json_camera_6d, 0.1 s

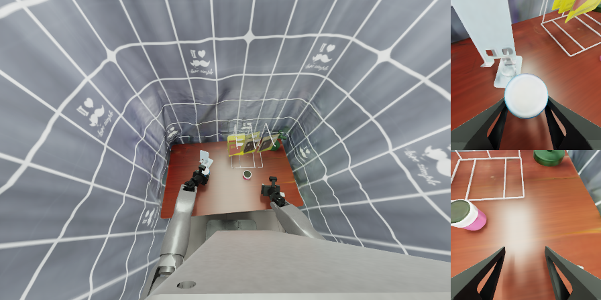R 303 255 900, 5 -19 98, 100 5 -4, 69. L -150 174 937, 31 -24 92, 91 36 -22, 59. Base. Camera 973, 0 -50 -87
{"right": {"position": [0.303, 0.255, 0.900], "rotation": [0.043, -0.980, -0.195, 0.998, 0.052, -0.043], "gripper": 0.069}, "left": {"position": [-0.150, 0.174, 0.937], "rotation": [0.275, -0.903, -0.330, 0.909, 0.356, -0.216], "gripper": 0.059}, "base": [0.000, 0.000, 0.000]}

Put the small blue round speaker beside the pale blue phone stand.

{"right": {"position": [0.319, 0.263, 0.896], "rotation": [0.063, -0.969, -0.238, 0.997, 0.072, -0.033], "gripper": 0.065}, "left": {"position": [-0.140, 0.171, 0.937], "rotation": [0.254, -0.909, -0.332, 0.932, 0.321, -0.166], "gripper": 0.048}, "base": [0.000, 0.000, 0.000]}
